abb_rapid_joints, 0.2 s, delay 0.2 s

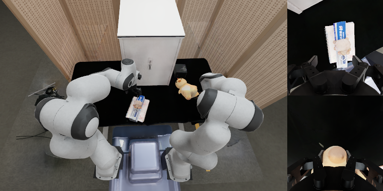R joints -35 3 8 -145 50 148 20, 452 -421 123, 34 30 -89, -70 71 -3, 50. L joints -47 -12 28 -144 3 131 -46, 406 96 199, -6 -4 -100, -36 -93 6, 85. Camera -146 19 1122, 51 -1 -86, 2 -100 2
T_ROB_R: MoveAbsJ [-34.6,2.8,8.0,-144.8,50.4,148.0,20.0], vmax, fine, tool0;
T_ROB_R: g_MoveTo 50.2;
T_ROB_L: MoveAbsJ [-47.5,-12.4,27.9,-144.1,3.0,130.8,-46.0], vmax, fine, tool0;
T_ROB_L: g_MoveTo 84.7;

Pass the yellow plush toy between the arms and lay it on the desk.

T_ROB_R: MoveAbsJ [-33.8,-12.0,8.2,-155.5,49.7,141.5,17.3], vmax, fine, tool0;
T_ROB_R: g_MoveTo 10.2;
T_ROB_L: MoveAbsJ [-47.1,-14.2,32.2,-141.2,1.9,121.8,-31.8], vmax, fine, tool0;
